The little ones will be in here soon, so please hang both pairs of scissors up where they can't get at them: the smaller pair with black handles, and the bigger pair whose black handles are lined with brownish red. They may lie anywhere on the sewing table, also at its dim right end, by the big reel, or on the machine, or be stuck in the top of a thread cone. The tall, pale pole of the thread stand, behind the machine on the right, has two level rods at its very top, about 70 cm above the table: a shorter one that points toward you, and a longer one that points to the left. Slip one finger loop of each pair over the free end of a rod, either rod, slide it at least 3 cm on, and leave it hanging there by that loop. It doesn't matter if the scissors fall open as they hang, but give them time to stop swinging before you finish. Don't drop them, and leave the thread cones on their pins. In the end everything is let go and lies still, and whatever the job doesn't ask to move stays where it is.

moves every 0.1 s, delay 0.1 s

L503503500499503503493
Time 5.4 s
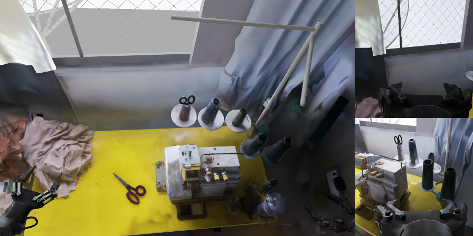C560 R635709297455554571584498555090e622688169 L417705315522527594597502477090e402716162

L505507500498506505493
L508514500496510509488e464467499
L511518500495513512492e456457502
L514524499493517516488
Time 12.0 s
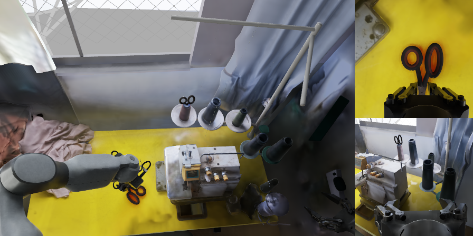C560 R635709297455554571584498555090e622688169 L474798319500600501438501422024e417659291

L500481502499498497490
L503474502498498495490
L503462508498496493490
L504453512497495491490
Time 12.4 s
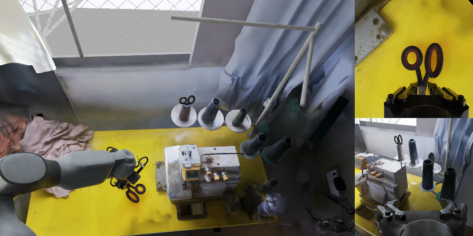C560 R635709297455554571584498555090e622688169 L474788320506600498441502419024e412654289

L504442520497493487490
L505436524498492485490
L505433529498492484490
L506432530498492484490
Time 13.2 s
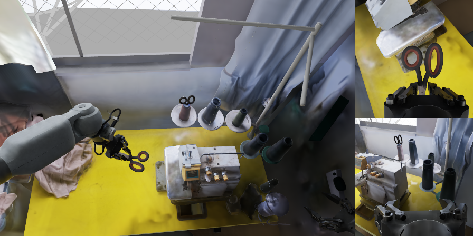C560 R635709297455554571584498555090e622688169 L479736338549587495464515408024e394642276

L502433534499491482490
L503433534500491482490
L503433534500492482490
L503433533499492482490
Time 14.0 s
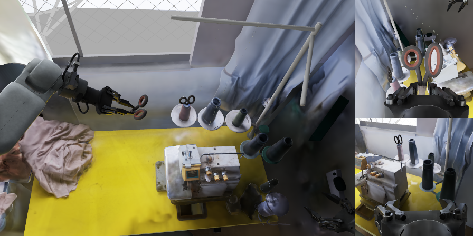C560 R635709297455554571584498555090e622688169 L483682363586550506495520402024e393643276

L507435532499493481490
L507435533499493481490
L510435532499494481490
L512435532498494480490
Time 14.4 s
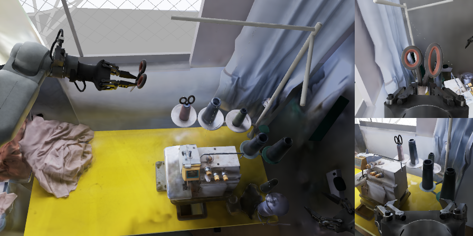C560 R635709297455554571584498555090e622688169 L486655375596526513509517402024e399644280

L516442530498495482490
L517449528499496484490
L519461522499497488490
L518472518499497491490
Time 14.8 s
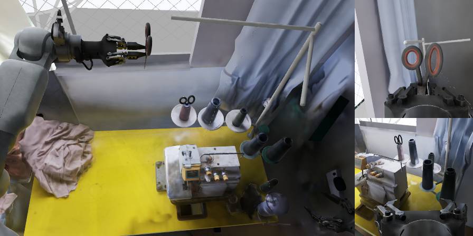C560 R635709297455554571584498555090e622688169 L494635385598505518517511402024e409645286

L515482512499498494490
L514489508499499496490
L509493505
L507496503
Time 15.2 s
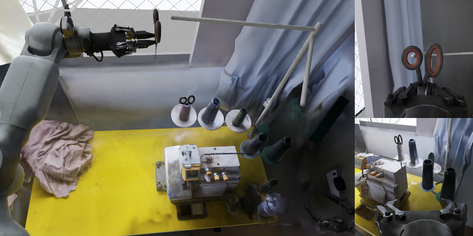C560 R635709297455554571584498555090e622688169 L499630389598500520520509402024e414645289

L503497502
L501498501
L500498500
L501498500
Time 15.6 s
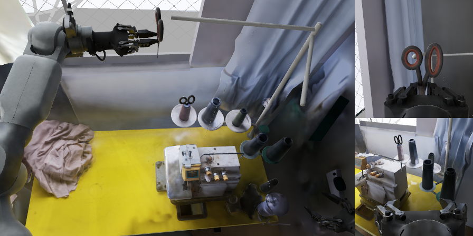C560 R635709297455554571584498555090e622688169 L500629389598499520520509402024e415645289

L501498500
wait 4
L504500500
L508501501
L513501502
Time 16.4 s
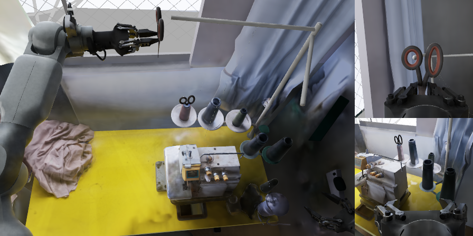C560 R635709297455554571584498555090e622688169 L501629390598499520520509402024e417645290

L516502502500501500490
L515501502
L513500502
L513499502501500500490
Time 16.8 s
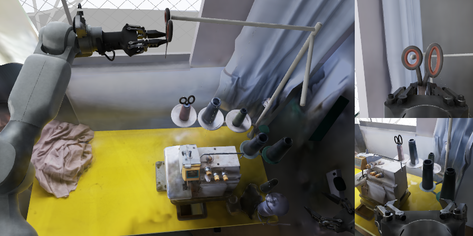C560 R635709297455554571584498555090e622688169 L507630390598499519519508402024e420645291

L516500500
L518500501501501500490
L520501500
L521501501502500500490
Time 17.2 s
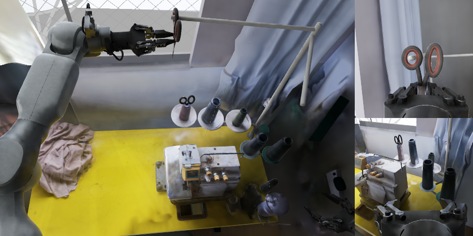C560 R635709297455554571584498555090e622688169 L514629390598499518518509402024e424645292

L518502502
L517503500
L515503499501501501490
L509502500
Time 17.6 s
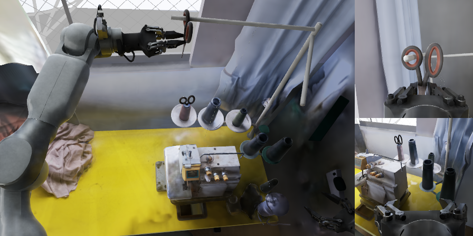C560 R635709297455554571584498555090e622688169 L521630390598498518518511402024e427645293

L505501501
L502501501
hold
hold
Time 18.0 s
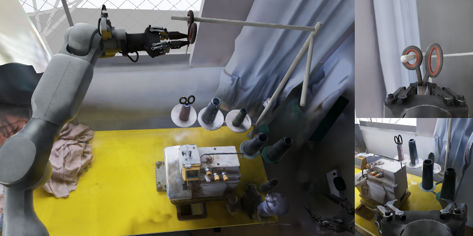C560 R635709297455554571584498555090e622688169 L522630390598498518518511402024e428645293

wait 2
L500501500501500500518
L500500500500500500518
L500501501500500500515
L500500500
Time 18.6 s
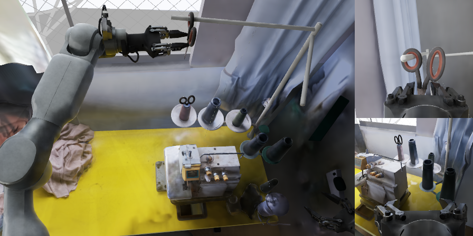C560 R635709297455554571584498555090e622688169 L522630390598499518518512402039e428645293

hold
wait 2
L494500500
L490500500
L483501499
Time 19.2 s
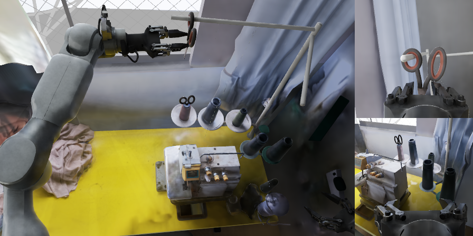C560 R635709297455554571584498555090e622688169 L520630390598498518518512402039e427645293

L479502498
L473506497
L471510496
L474511496
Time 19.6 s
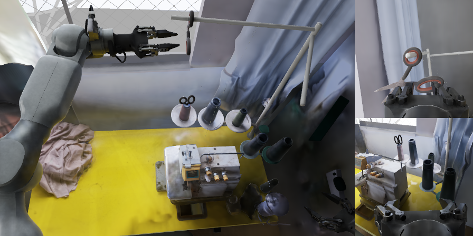C560 R635709297455554571584498555090e622688169 L510632390598498518518512402039e421646292

L478511497
L484509497
L486508498
L491505498
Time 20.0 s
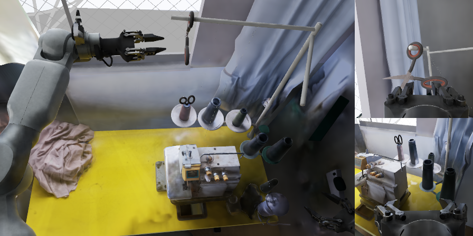C560 R635709297455554571584498555090e622688169 L502636389598498518518512402039e416648290

L494504499
L498502499
hold
hold
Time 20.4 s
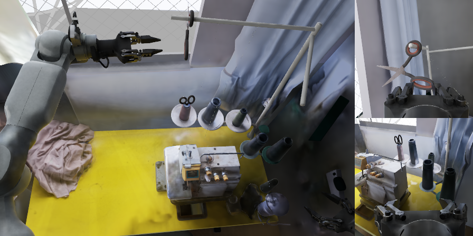C560 R635709297455554571584498555090e622688169 L501637389598498518518512402039e415649290

hold
hold
hold
hold
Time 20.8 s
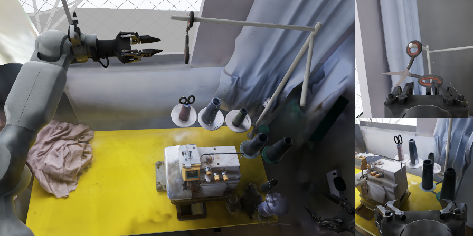C560 R635709297455554571584498555090e622688169 L501637389598498518518512402039e415649290

hold
hold
hold
hold
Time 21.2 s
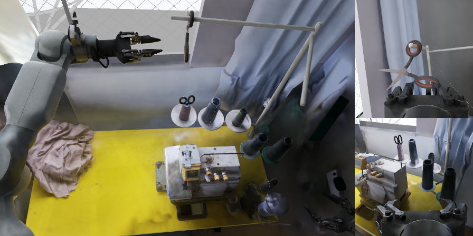C560 R635709297455554571584498555090e623687170 L501637389598498518518512402039e415649290

R494500506
R489500511500498501500
R478499521501496501500e510484507
R472499528501496501500e513479510
R462503533499495501500
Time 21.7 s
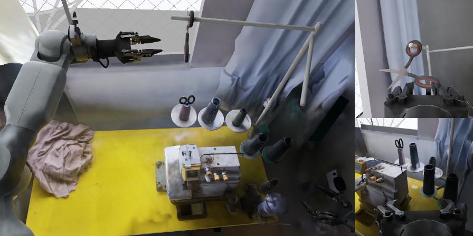C560 R628708304452552571582498557090e625685173 L501637389598498518518512402039e415649290

R457503538500494502500
R451500543501494502500
R449500545502495502500e517487532
R447500546502496501500e517484532
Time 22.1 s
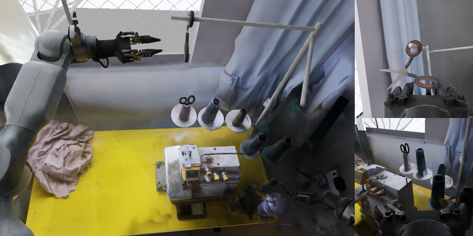C560 R612708322447548570579500561090e631681182 L501637389598498518518512402039e415649290

R447505543500497501500
R446504542501499501500
R447502542
R447503539501501500500
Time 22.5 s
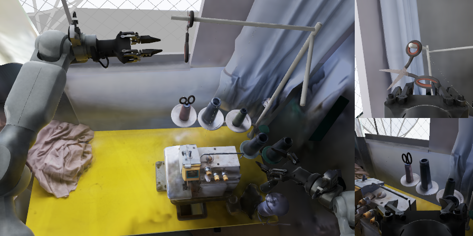C560 R593710339447547570580500560090e637676196 L501637389598498518518512402039e415649290

R447504539501502500500
R446507536501503500500e509471546
R447509536500504499500e506466553
R444515534499506498500
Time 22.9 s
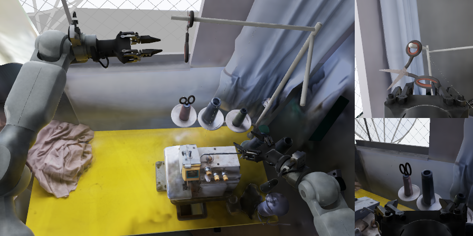C560 R576711356452544576585500553090e640667214 L501637389598498518518512402039e415649290

R443516534500507498500
R441518532501508497500
R443520533500509497500
R442522530500509497500
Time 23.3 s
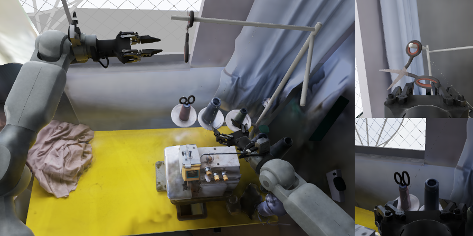C560 R558715372467543584592498538090e636654240 L501637389598498518518512402039e415649290

R445522531501510497500
R450521529501510498500
R455519528502509498500
R464517525502508498500
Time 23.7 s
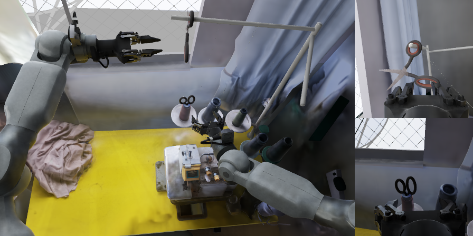C560 R542722386483541590598495521090e622648268 L501637389598498518518512402039e415649290

R469516521501507499500
R477512517501506499500
R482509514501504499500
R489506510501503500500
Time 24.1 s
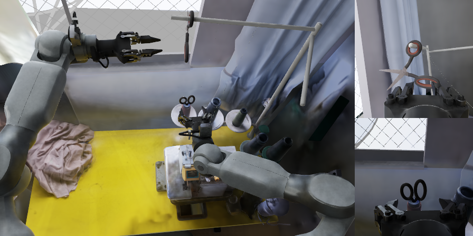C560 R534726394492539592599493511090e610650282 L501637389598498518518512402039e415649290

R493504507
R497503503
hold
hold
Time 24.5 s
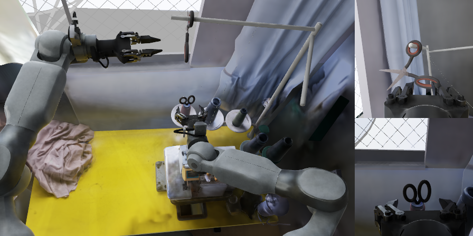C560 R533727395493539592599493510090e606651285 L501637389598498518518512402039e415649290

hold
R498501504501501499500
R497501508501502499500
R494503513502503499500
R495504516503505499500
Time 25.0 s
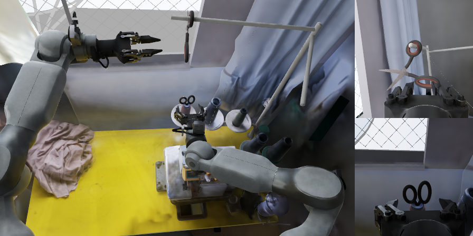C560 R533727398497537593599492507090e604652287 L501637389598498518518512402039e415649290

R495506514502503499500
R494506512
R498504510
R499503507
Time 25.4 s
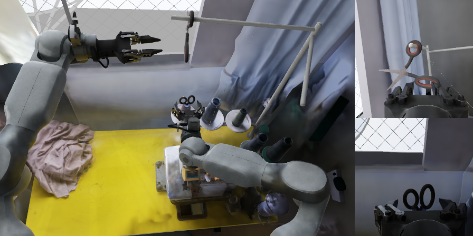C560 R531729404499535594600491504090e599654290 L501637389598498518518512402039e415649290

R499502503500500500460
R499501500500500500460
R499501499500500500460
R500500500500500500460
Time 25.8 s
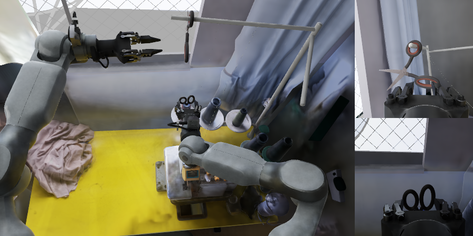C560 R531730404500535594600491504066e598655291 L501637389598498518518512402039e415649290

R499500500500500500460
R499500500499500500460
R500500500
hold
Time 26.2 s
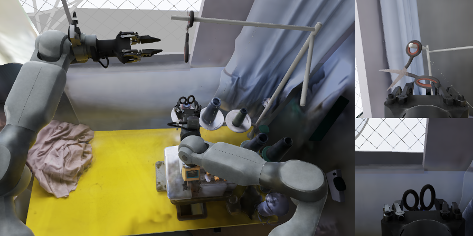C560 R531730404500536593600491504066e598654291 L501637389598498518518512402039e415649290

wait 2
R500497499
R500493499
R499487499
R499482500
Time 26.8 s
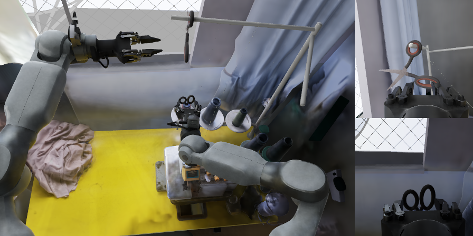C560 R531728404499537593599491504066e599653290 L501637389598498518518512402039e415649290

R499479500
R500478500
R501485501
R501492502
